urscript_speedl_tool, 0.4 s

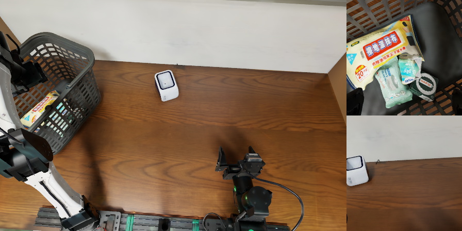R 215 662 227, -4 7 100, 100 8 4, 98. L -481 585 435, -18 91 36, 83 -6 56, 75. Camera 847, 1 88 48, 100 -1 0

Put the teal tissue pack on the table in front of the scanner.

speedl(in_tool([0.000, 0.000, 0.000, 0.00, 0.00, 0.00]), a=5) # right
rq_move(0) # right
speedl(in_tool([-0.026, -0.003, 0.047, 0.06, -0.10, -0.04]), a=5) # left
rq_move(62) # left
